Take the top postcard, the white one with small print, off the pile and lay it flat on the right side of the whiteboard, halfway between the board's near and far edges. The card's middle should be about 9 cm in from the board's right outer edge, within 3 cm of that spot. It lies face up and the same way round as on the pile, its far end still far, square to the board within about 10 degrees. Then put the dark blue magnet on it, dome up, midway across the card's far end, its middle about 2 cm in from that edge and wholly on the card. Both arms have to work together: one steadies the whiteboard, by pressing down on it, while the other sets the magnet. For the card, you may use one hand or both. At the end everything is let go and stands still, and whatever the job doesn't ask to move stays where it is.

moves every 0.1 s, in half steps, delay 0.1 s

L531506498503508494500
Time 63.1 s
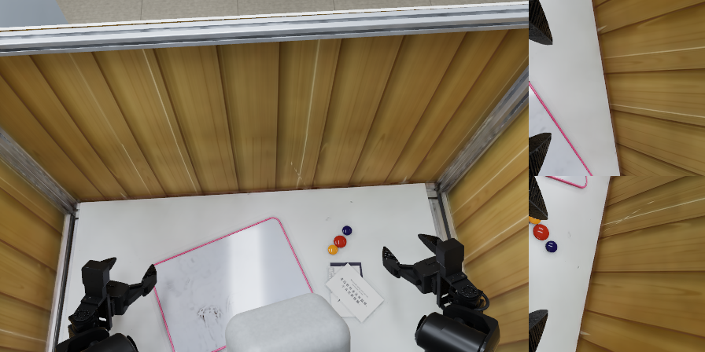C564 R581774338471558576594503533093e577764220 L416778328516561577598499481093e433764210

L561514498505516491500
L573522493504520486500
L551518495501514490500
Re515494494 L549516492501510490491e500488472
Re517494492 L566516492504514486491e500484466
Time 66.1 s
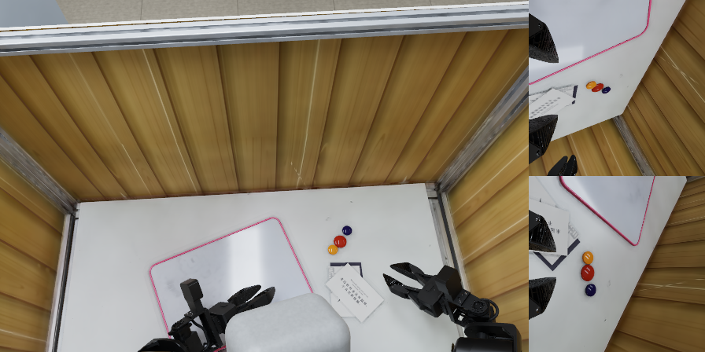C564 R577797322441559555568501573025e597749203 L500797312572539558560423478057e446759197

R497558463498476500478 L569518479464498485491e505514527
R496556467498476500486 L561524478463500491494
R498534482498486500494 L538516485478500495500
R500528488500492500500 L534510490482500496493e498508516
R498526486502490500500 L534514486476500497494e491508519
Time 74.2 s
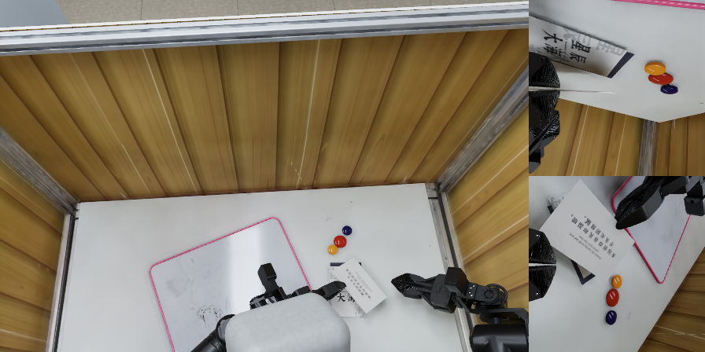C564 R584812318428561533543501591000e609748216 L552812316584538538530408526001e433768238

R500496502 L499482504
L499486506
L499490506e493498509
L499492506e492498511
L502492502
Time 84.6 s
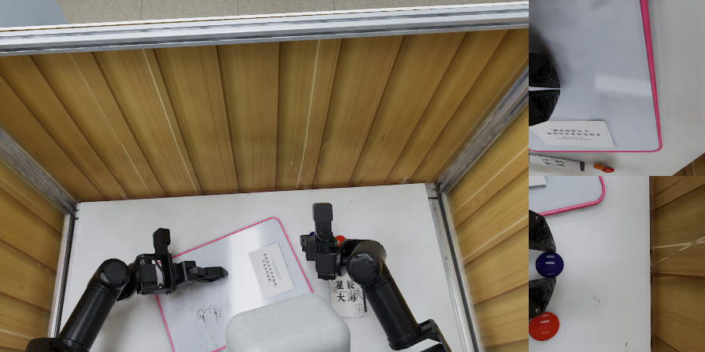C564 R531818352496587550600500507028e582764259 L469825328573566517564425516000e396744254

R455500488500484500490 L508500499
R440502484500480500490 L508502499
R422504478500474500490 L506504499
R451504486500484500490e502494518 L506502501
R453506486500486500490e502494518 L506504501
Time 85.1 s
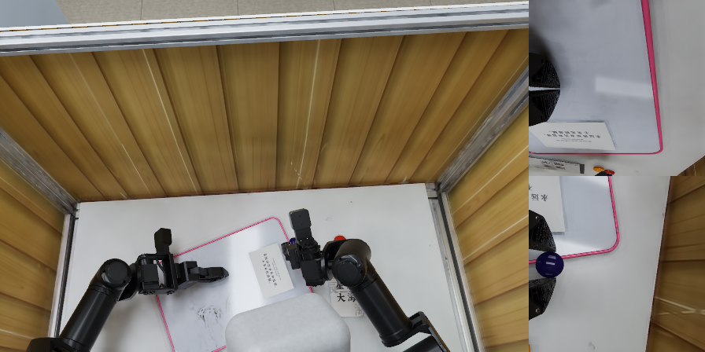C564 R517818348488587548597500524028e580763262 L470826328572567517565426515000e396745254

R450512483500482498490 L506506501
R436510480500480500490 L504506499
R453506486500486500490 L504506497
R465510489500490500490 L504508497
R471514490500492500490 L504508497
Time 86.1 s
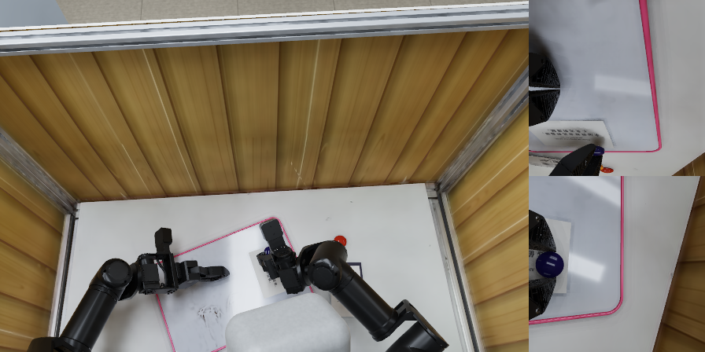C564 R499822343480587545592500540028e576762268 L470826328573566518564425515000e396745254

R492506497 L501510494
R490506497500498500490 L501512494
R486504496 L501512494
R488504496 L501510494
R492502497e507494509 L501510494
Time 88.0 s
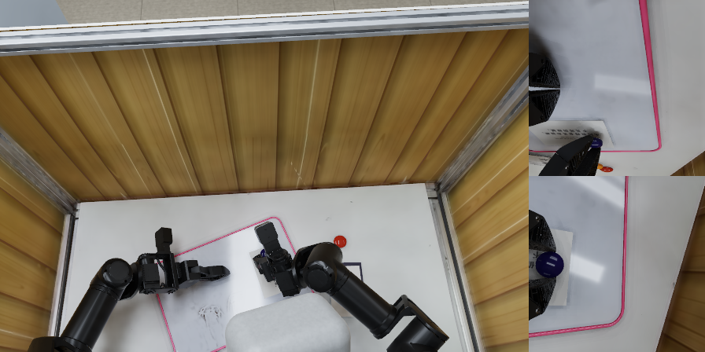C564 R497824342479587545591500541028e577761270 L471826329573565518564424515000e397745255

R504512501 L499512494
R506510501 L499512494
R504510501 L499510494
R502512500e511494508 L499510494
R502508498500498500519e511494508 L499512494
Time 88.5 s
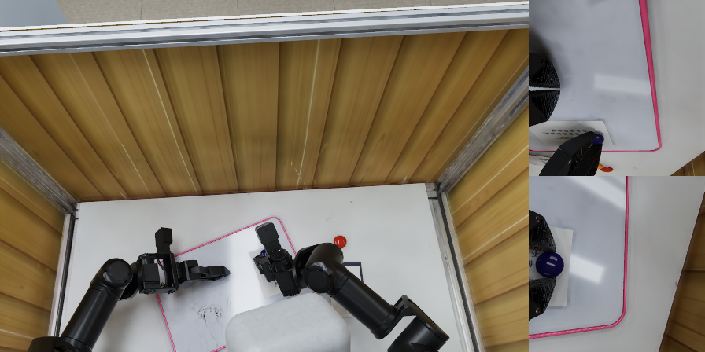C564 R497826342479587545591500541028e577761270 L471826329573565518564424515000e397745255

R504504501500498500519 L499512494
R502500500500500500516 L499510494
R502500500500500498507 L499510494
L499512494
L499512494
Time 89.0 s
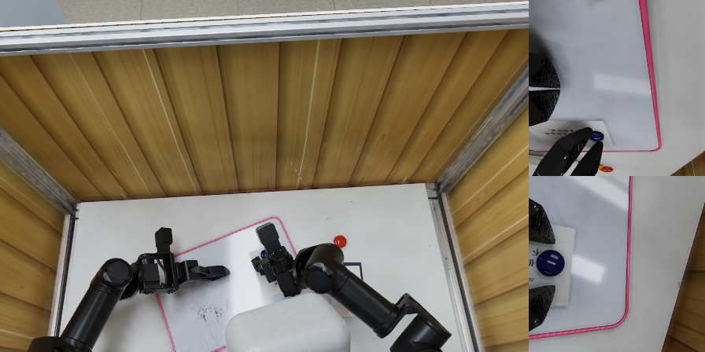C564 R497827342479587545591500542046e579760271 L471826329573565518564424515000e397745255

L499510494
L499510494
L499512494
L499512494
L499510494
L499510494
L499512494
L499512494
L499510494
L499510494
L499512494
L499512494
L499510494
L499510494
L499512494
R503478496 L499512494
R505454491 L499510494
R508436483 L495480491497502504515
R516432472 L489452491497502504515
R519430464 L489426494500500500529
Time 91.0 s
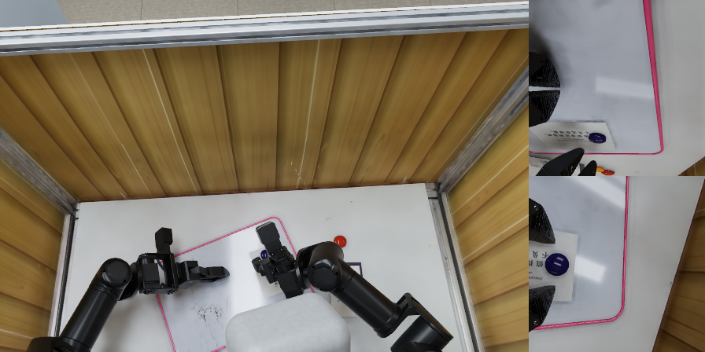C564 R499818339480587545591500542046e579760270 L470824327572567516565426516005e396744254

R519428460 L490418501502500498521
R513458478 L494448499502500498514
R505488495 L498478502502500498505
R506502501 L502496500
R504502499 L504494503
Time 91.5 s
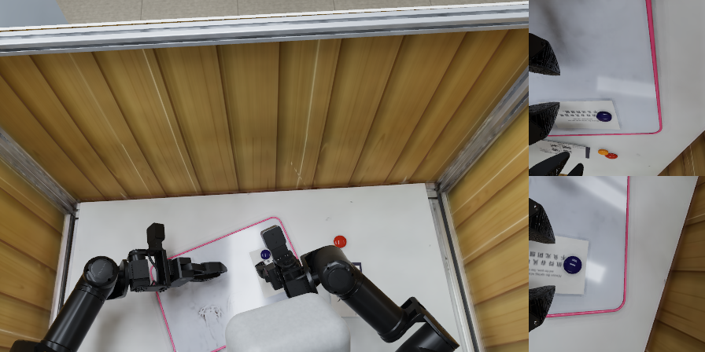C564 R501807333479587545591500542046e581761268 L468813326572567516565426516029e391739251

R504502499 L504494503
L504494503
L504494503
L504496503
L504496501
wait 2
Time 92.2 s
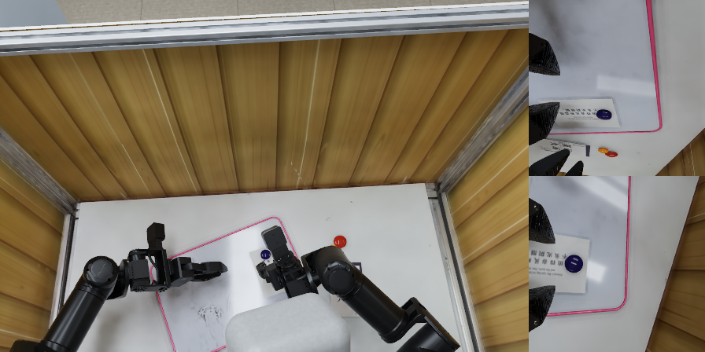C564 R502807333479587545591500542046e582761267 L468813326573567517565425516029e391739251

hold
hold
hold
hold
hold
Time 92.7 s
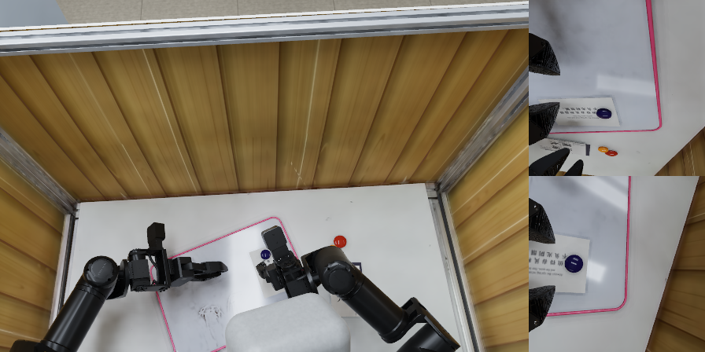C564 R502807333479587545591500542046e582761267 L468812327573567517565425516029e391739251

hold
hold
hold
hold
hold
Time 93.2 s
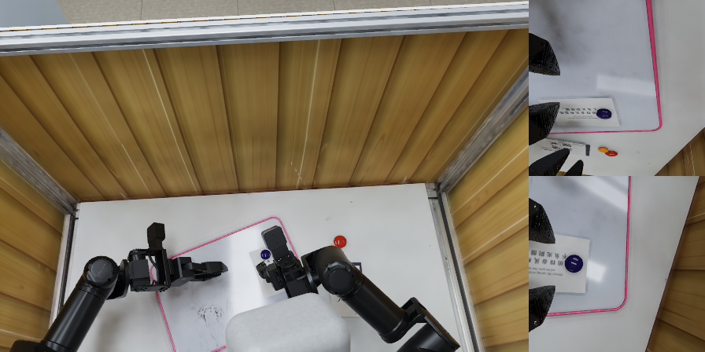C564 R502807333479587545591500542046e582761267 L468812327573567517565425516029e391739251

hold
hold
hold
hold
hold
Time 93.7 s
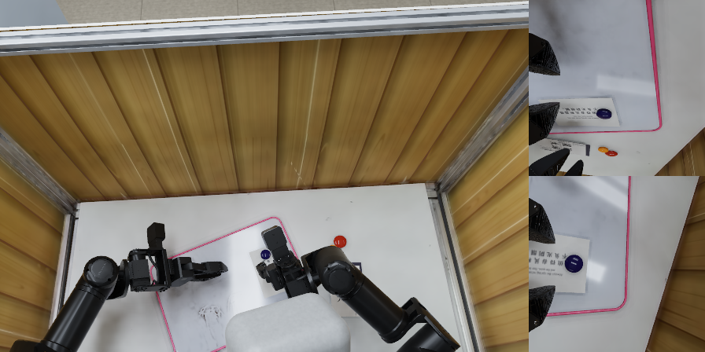C564 R502807333479587545591500542046e582761267 L468812327573567517565425516029e391739251

done
